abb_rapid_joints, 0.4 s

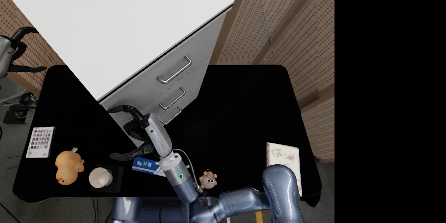R joints 56 -107 23 -106 -78 85 10, 324 85 484, -23 89 39, 89 3 46, 93, tips -12 80 135, -17 157 142, -21 85 84, -35 80 71, -51 87 61. L joints -43 -63 -10 -51 84 73 -41, 582 337 458, 56 -54 -63, 67 -14 73, 90, tips -18 82 134, -12 158 137, 6 84 83, 22 84 71, 39 90 64. Camera 218 -34 886, 38 -1 -93, 0 -100 1
T_ROB_R: MoveAbsJ [56.4,-106.6,23.3,-106.4,-78.3,84.7,10.1], vmax, fine, tool0;
T_ROB_R: g_MoveTo 92.9;
T_ROB_R: Set_thumb [-11.8,79.7,134.7];
T_ROB_R: Set_index [-17.2,156.7,142.1];
T_ROB_R: Set_middle [-20.6,84.9,83.8];
T_ROB_R: Set_ring [-34.8,80.3,71.4];
T_ROB_R: Set_little [-51.0,87.5,60.7];
T_ROB_L: MoveAbsJ [-42.5,-62.8,-10.5,-51.0,84.4,73.1,-41.1], vmax, fine, tool0;
T_ROB_L: g_MoveTo 90.4;
T_ROB_L: Set_thumb [-17.7,82.3,133.6];
T_ROB_L: Set_index [-12.4,158.1,136.8];
T_ROB_L: Set_middle [6.2,84.1,83.3];
T_ROB_L: Set_ring [22.4,84.0,70.8];
T_ROB_L: Set_little [39.4,90.0,63.7];

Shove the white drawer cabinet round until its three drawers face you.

T_ROB_R: MoveAbsJ [59.7,-109.9,25.6,-105.7,-74.6,83.9,3.4], vmax, fine, tool0;
T_ROB_R: g_MoveTo 95.1;
T_ROB_R: Set_thumb [-11.7,80.0,134.5];
T_ROB_R: Set_index [-17.0,157.6,141.9];
T_ROB_L: MoveAbsJ [-44.3,-63.8,-10.2,-48.1,84.5,71.0,-43.3], vmax, fine, tool0;
T_ROB_L: g_MoveTo 95.0;
T_ROB_L: Set_thumb [-17.7,82.6,133.4];
